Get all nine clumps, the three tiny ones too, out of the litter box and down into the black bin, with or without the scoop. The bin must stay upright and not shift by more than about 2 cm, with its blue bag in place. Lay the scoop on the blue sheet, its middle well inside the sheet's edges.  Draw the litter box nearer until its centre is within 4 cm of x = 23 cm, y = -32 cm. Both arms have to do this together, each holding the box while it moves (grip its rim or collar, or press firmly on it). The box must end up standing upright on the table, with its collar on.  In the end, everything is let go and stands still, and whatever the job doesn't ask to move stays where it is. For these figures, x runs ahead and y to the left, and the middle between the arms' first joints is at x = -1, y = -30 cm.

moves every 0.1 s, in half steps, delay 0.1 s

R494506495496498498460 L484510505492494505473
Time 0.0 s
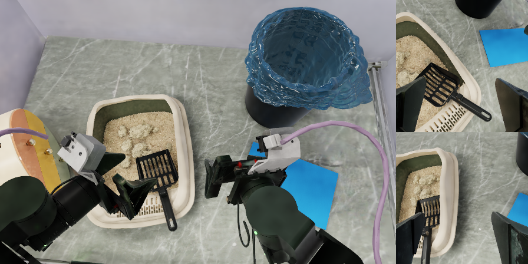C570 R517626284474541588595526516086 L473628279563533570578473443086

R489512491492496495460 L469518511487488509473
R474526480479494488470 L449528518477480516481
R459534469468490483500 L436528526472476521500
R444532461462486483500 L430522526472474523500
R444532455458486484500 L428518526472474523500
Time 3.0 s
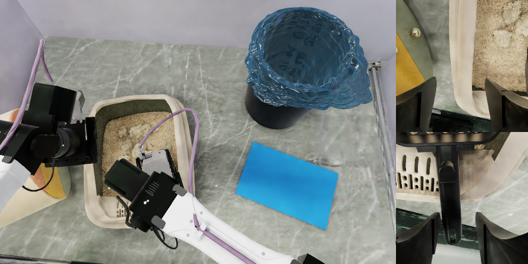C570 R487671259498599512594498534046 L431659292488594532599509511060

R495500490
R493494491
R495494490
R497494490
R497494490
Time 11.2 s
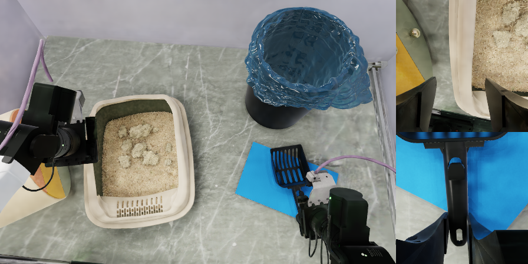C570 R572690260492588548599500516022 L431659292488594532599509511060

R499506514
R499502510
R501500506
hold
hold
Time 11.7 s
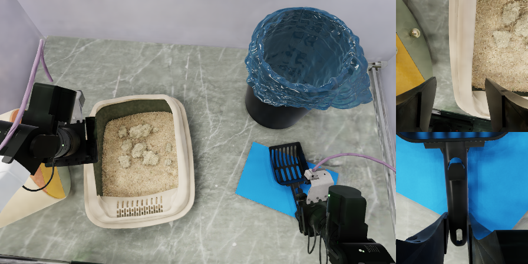C570 R572690262492587549598499518022 L431659292488594532599509511060

hold
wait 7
R500502498500500502538
R500502496500500500538
R500502498500500500536
R498500498
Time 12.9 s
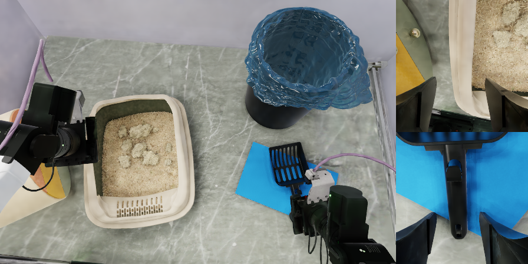C570 R572690261491587549598500518057 L431659292488594532599509511060

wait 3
R500480500
R500462502
R485438509
R468418521
R462418527
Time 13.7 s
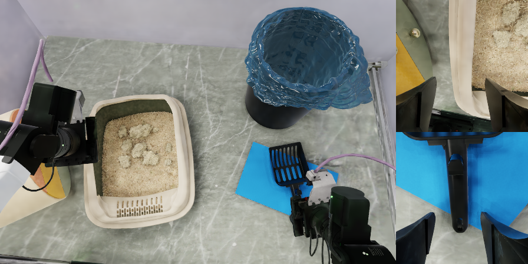C570 R571687261491587549598500519059 L431659292488594532599509511060

R454436524498506498500
R454454520494510499500
R446464523492512497500
R442464529494514497500
R441462535496514496500
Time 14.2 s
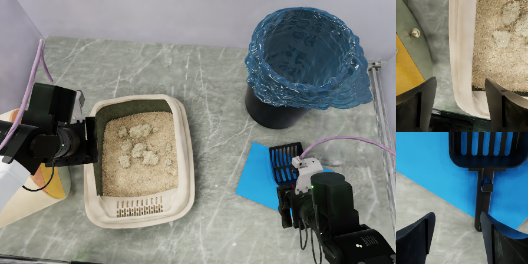C570 R560677266489587548597500522059 L431659292488594532599509511060

R441460537498514498500
R441460537498514498500
R441460537498514496500
R441460535498514496500
R441460535498514496500
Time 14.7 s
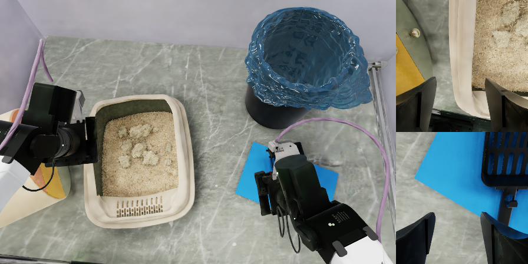C570 R547672272490588546598500521059 L431659292488594532599509511060

R441462533498514496500
R441462533497512494500
R441462533499512494500
R440462531499512494500
R442464529497512494500
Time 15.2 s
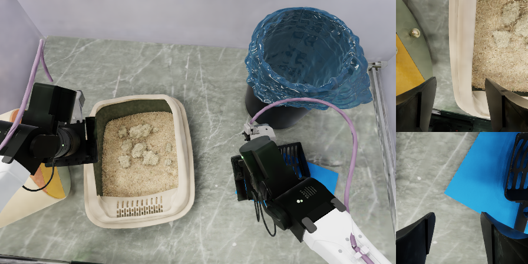C570 R534666279492589545598499519059 L431659292488594532599509511060

R442464531497512494500
R442466531497510494500
R442470529497510492500
R440472527497510492500
R440474527497510492500
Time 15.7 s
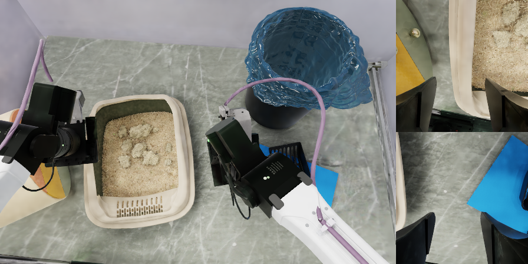C570 R521661286493590544599499517059 L431659292488594532599509511060

R440480527497510492500
R442482525497510492500
R440488525497510492500
R440490525497510490500
R440494525497508490500
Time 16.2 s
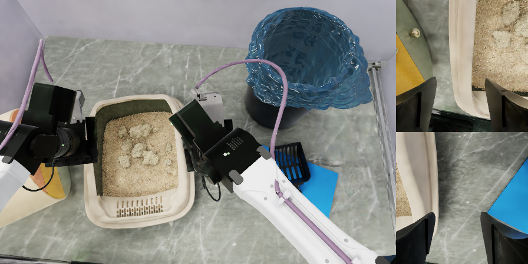C570 R507658293494590542599499516059 L431659292488594532599509511060

R442496525495508490500
R448510521495508488500 L498510500500500502500
R453522518495510486500 L498518500500500504500
R475546508494508480500 L494542499501500508500
R494564501494508474500 L490564497499500512500
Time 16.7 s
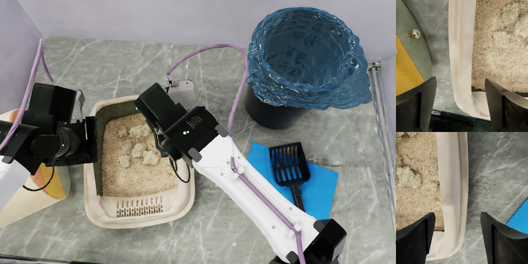C570 R493660301496591541599498514059 L431659292488594533599509511060

R513574493496506472500 L486580495497500516500
R520572496498506474500 L484580503500500518500
R520564498502506476500 L485576509502500518500
R514562503504506480500 L487574509502500518500
R510562503504504482500 L487568507499500516500
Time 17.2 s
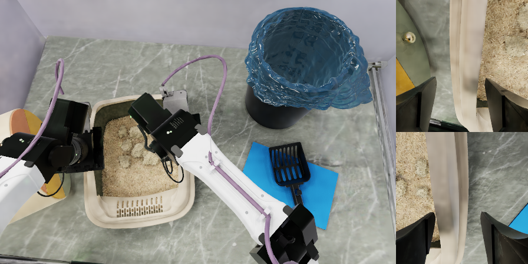C570 R495672300507593536598487514059 L429671291482593532598515512060

R506546503505504486500 L490550505499500512500
R504536504505504488500 L490542505499500512500
R505530506505504488500 L490540503499500510500
R504530504505504488500 L490542497497502512500
R506532499503504488500 L490544495495502510500
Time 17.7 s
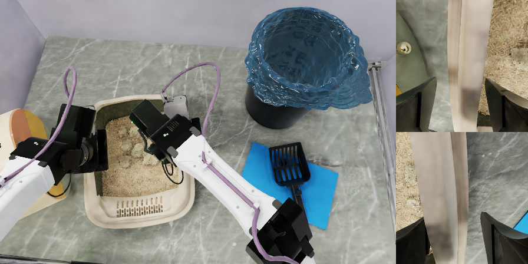C570 R496679300512593536597482513059 L428677292478592533598518513060

R506530499503502488500 L492540495495502510500
R506528499505502488500 L492538495495502510500
R506530499505502488500 L491540493495502512500
R506528497503502488500 L491536491493502511500
R504524498503502490500 L491530491493502511500
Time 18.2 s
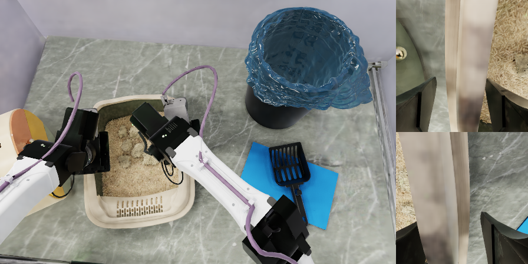C570 R496682301515592536597480513059 L428681292477591534597520513060

R504518498503502490500 L491524493493502509500
R504512500503504492500 L491522491495502508500
R506510497503504492500 L491522491495502508500
R504510498503502492500 L491520491493500509500
R504508498503502492500 L493518491493500507500
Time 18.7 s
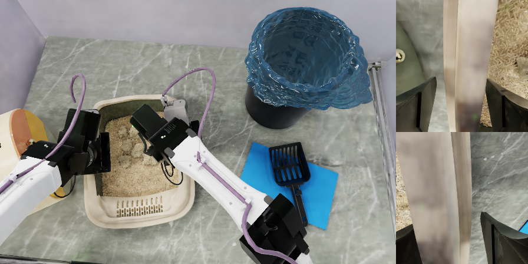C570 R496684301516592536597478513059 L427683292475591533597522512060

R504504498503502494500 L495512492494500505500
L498504496
R504496500
R504496500
R504496500
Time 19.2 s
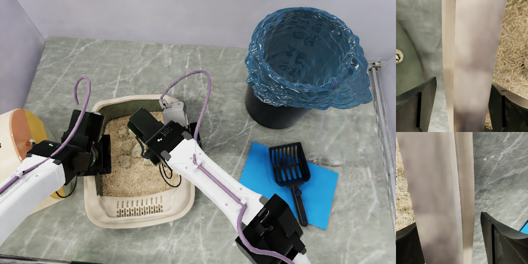C570 R496685300519591538596475512059 L427685291473591531596525512060

R502496500
R502498498
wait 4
R500496500498500502460 L502500498500500500460
R500494500498500502460 L502500498500500500460
R500494502500500502460 L502500498500500500460
R504496504500498498467 L496498498500500502468
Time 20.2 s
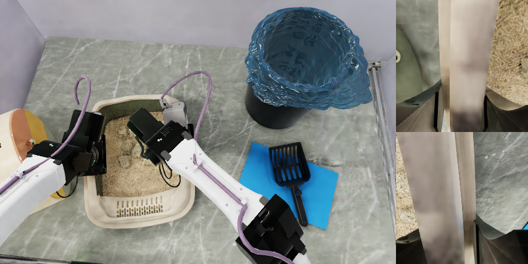C570 R496685300518591537597476510034 L427685291474591531596524512033

R504496504500498498467 L496498498500500502467
R504496504500498498467 L496498498500500502467
R504496504 L496498496
R504496504 L496498496
R506492501 L498492496
R508486497 L502484496500502502490
R513486491500498498490 L507484493
R519488484500500498490 L511484491500504502490
R528488477500502498490 L519484488500506502490
R536488471500504498490 L527484486500510502490
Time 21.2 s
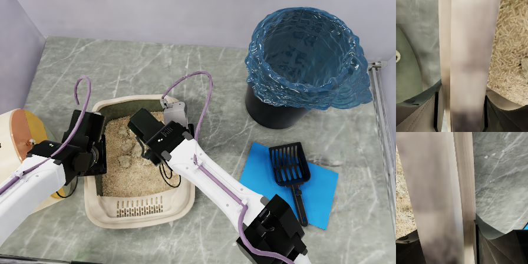C570 R496685300518591537597477510033 L428685291474591531596524512033

R541488466498506496490 L533484485500512502490
R541488464497506494490 L533484485500514502490
R543488464497504494490 L533486485500514502490
R543488462499504494490 L533486483500514502490
R545488460499504494490 L533486483500514502490
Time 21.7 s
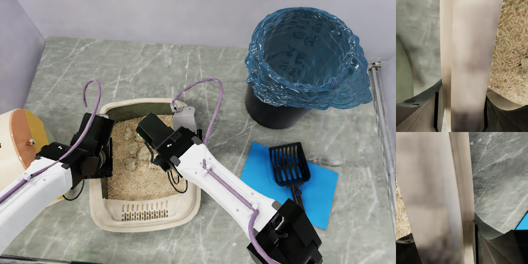C570 R501685296519591536598478504032 L432685290474591532597524509032

R545488460499504494490 L533486483500514502490
R543488462499502492490 L533486483500514502490
R543488462499502492490 L533486483500514502490
R543488462497502492490 L533486483500514502490
R545488460497502492490 L535486483500516500490
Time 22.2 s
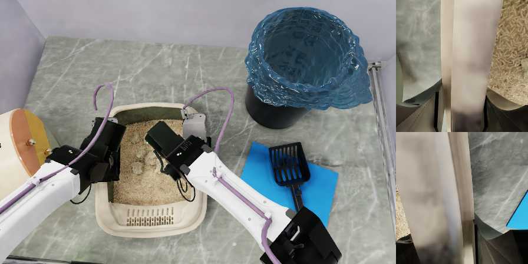C570 R506685291520591536598479500032 L437684288475591533597524506032

R545488460499502492490 L535486483500516500490
R547488460499502492490 L537486485500516500490
R547488460499502492490 L537486485498516500490
R547488460499502492490 L537486485498516500490
R547488462497502492490 L537486485498516500490
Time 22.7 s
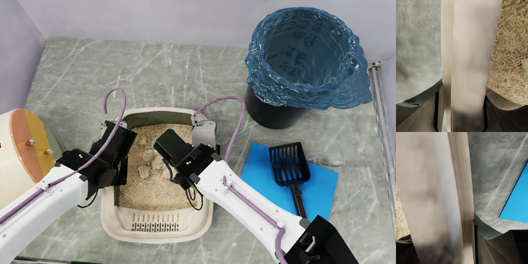C570 R511685286521591535598479495031 L442684286476591534597525502032

R547488462499502492490 L537486485498516500490
R547488462497504492490 L537486487498516500490
R547488460499504492490 L539488487498516500490
R549488460499504492490 L539488487498516500490
R549488460499504492490 L541488488498516500490
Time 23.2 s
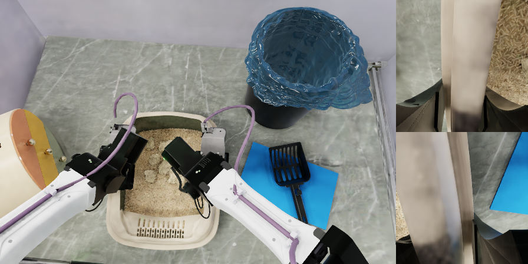C570 R515685281522592534597480491031 L447684284478591535597525498032

R549488462499504490490 L541488488498516500490
R549488464499502490490 L539488491498516500490
R549488464499502490490 L541488490498516500490
R551488461499504490490 L543488490498516500490
R551488461499504490490 L543488492498516500490
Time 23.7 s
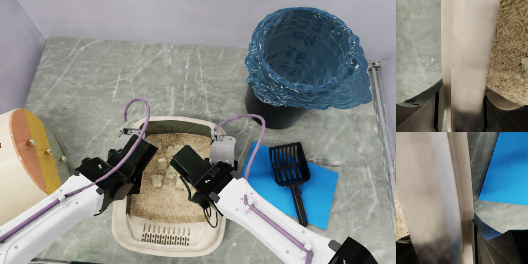C570 R520685276523592532597480487031 L452684281479591537597525493032

R551488461499504490490 L543488492498516500490
R549488466499504490490 L542488494498516500490
R547488468499502490490 L540488495498516500490
R542488472499500492490 L536488497498514500490
R540488474499500490490 L532488497498512500490
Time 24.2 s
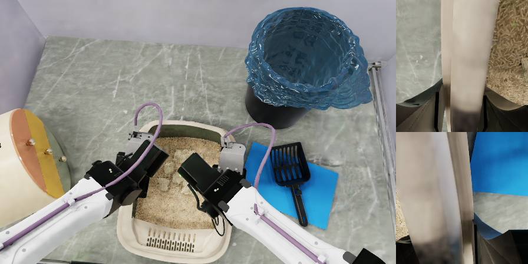C570 R524684271525592531596480483031 L456684280481591537596525489032

R534484481499498488490 L526492500498512498490
R529480485499498486490 L520496502497510494490
R527474488498498482490 L518502502497510490490
R525468488498498478490 L516506503497510488490
R523464488498498476490 L516506503497510486490
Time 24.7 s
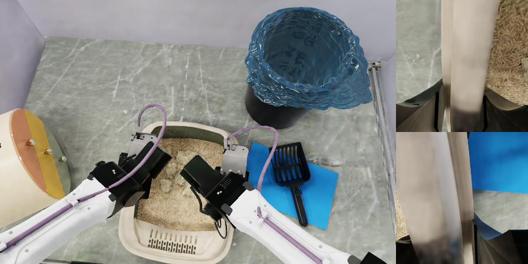C570 R525684270525592530596479482031 L457684279481591537596525488032

R521460490498496474490 L514506503497510484490
R521466492498496478490 L514504501497510486490
R523472492500494480490 L514504501497510488490
R523478492500494482490 L516504501499510492490
R523478492501494484490 L516504501499510492490
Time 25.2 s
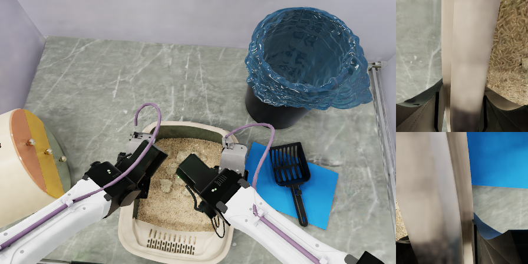C570 R525682270529591529595476481031 L457684279485592537597521488032

R523478492501494484490 L516504501499510492490
R523478492501494484490 L514504501499510492490
R523480492501494484490 L514502503497508494490
R524482494501494484490 L514502503497508494490
R522484494499494486490 L512502501497508494490
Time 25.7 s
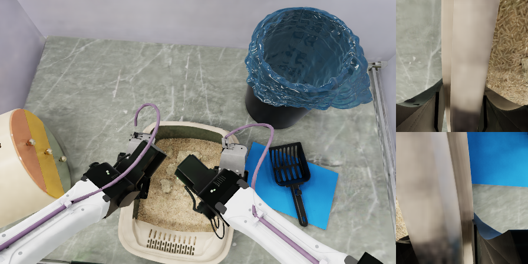C570 R526681269531591529595474481031 L458685279486592537597520487032

R520488496499494488490 L512502501498508496490
R518492496499494490490 L510502501500508498490
R516496497499496492490 L506502501500508500490
R514496497499496492490 L506502501500506500490
R514498497499496492490 L506502501500506500490
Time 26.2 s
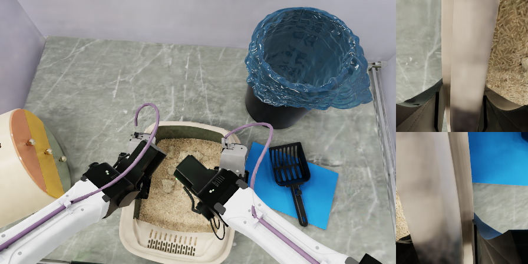C570 R526680269533590529594472482031 L458685279488592537598518487032

R514498497499496494490 L506500501500506500490
R512498497499496494490 L504502502500506500490
R512498497497496494490 L504502502500506500490
R512498497 L504500502500506500490
R510500497
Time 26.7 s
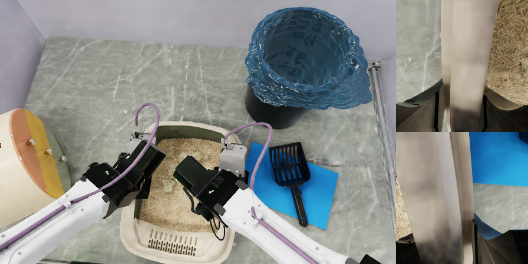C570 R527679269533589530594471482031 L459685279489592537598517486032

R508500497
R508502495
R508502495
R506502495
R506502495
R506502495
R506502495
R506502495
R506502495
R506502495
R508502495 L506498499
R512502495 L514494499
R515502493 L518494498
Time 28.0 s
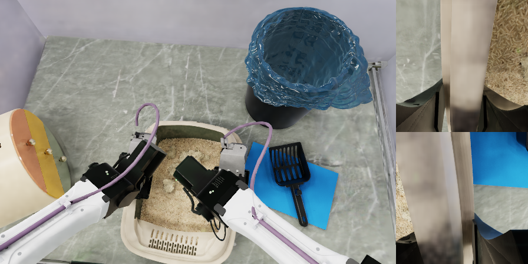C570 R527679269534589531594470483032 L459685279490592537598516486032

R519502492 L522494498
R521504490 L526494498
R523504492 L528494496
R523504492 L526494496
R500500500500500500490 L500500500500500500490
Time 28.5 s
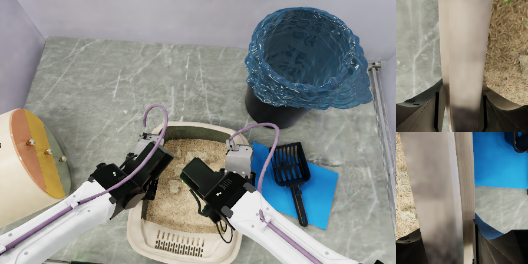C570 R531679268536588531593468484033 L464685279493593537597514482032

R500500500 L500500500500500500490
R492500503 L492500501
R494500503 L482500502
R494500503 L482500502
R498504502500504504490 L486498501501496506490
R502508502499506506490 L494496499499494512490
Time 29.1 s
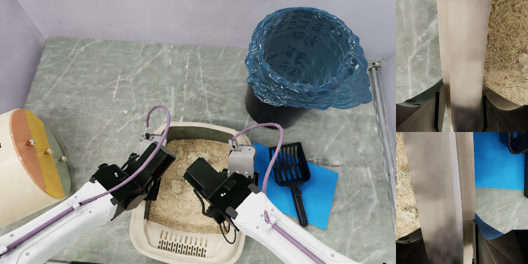C570 R533678268536588531593467485033 L465685279495593537597513481032

R506508499499506506490 L496496498499492512490
R506508497499504506490 L498496498499492512490
R506508495499504506490 L498496498501492510490
R504506496499504506490 L496496496501492510490
R502506498501504506490 L492496497501492510490
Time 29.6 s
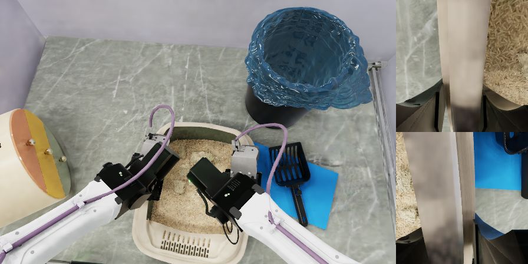C570 R535678268536588531593467484033 L467685279495593537597513481032

R502506498501504506490 L492496499501492510490
R498506498501504506490 L490496499501492510490
R496506498499504506490 L488496499501490510490
R494506501499504506490 L486496501501490510490
R494508501499504506490 L484496501501490510490
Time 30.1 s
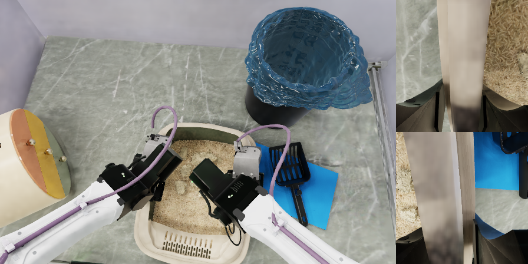C570 R536678267536588531593467485033 L468685278495593537597513480032

R494512501499504508490 L482498502501490514490
R496516498501504510490 L478502500501492516490
R496522498501504514490 L478502500502492518490
R496524498501504516490 L478502502504492518490
R496520500499504514490 L478502502502492518490
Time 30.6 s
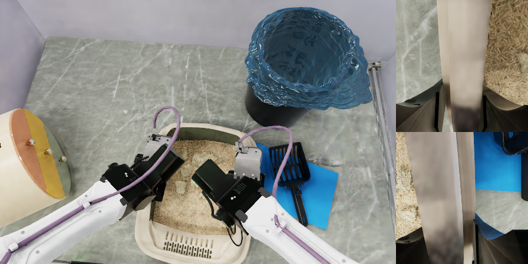C570 R536680267534588532594469485033 L469685278493593537597515481031

R494522501499504512490 L478504502501492516490
R494522501499504512490 L478506500501490516490
R494524499499504512490 L476508500501492516490
R492520499499504510490 L476508500501492516490
R492516501499504508490 L476508502501490514490
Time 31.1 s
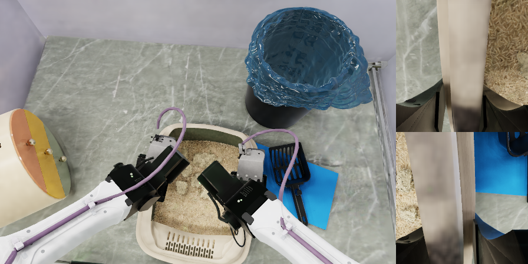C570 R537682267531589532595473484033 L469684278490592538596519480031

R492514501499504506490 L474510500499490512490
R492512501499504506490 L474508502501490512490
R492512501499504506490 L474508500501490512490
R492512501499504506490 L474510500501490512490
R492512501499504506490 L474510502501490512490
R492512501499504506490 L474510500501490512490
R490510501499504506490 L474510500499490512490
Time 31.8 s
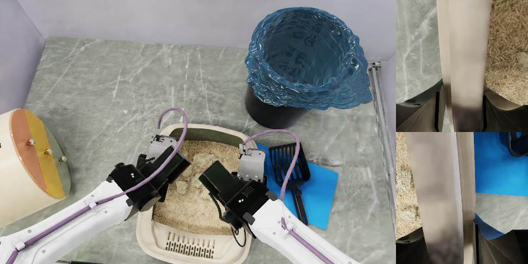C570 R537683267530590532595474484033 L469684278490592538596519480031

R492508501499504506490 L474510500499490512490
R492506501 L474510500499490512490
R492506501 L474510500499490512490
R490506501 L474510500499490512490
R492506501 L474510500499490512490
R492504501 L474510500499490512490
R492504501 L474510500499490512490
R492504501 L474510500499490512490
